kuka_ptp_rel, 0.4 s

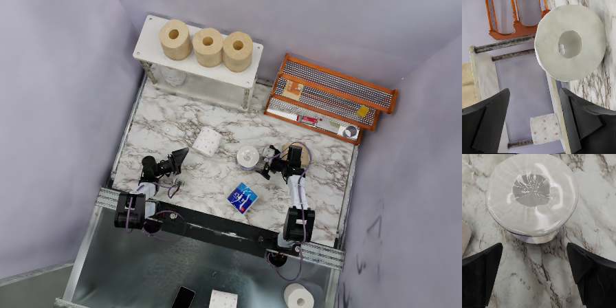R joints 8 103 62 -24 -58 -60, 346 -125 77, 10 87 -48, 99 -13 -2, 89. L joints 10 79 8 53 63 113, 299 218 117, 57 -81 -15, 1 19 -98, 68. Camera 98 -43 1522, 17 4 -98, 25 -97 0

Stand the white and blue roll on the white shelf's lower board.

R: GRIP(89.6)
L: PTP_REL {A1 -5.73, A2 7.87, A3 1.00, A4 9.50, A5 -5.36, A6 -3.93}
L: GRIP(69.2)
